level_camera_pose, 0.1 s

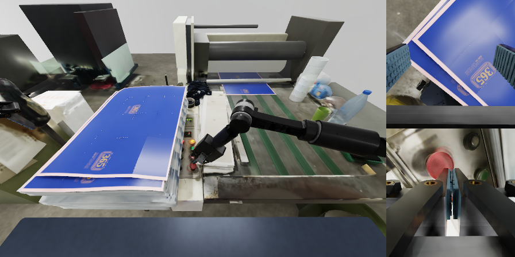R 3 574 353, -38 90 21, -80 -43 42, 1. L -497 270 243, -1 96 29, 74 -19 65, 84. Base. Camera 647, 0 70 71, 100 1 0
R501643338462590521420457542001 L376568311499596529574481565084 B500500500

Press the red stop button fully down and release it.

R500644338462590521420457542000
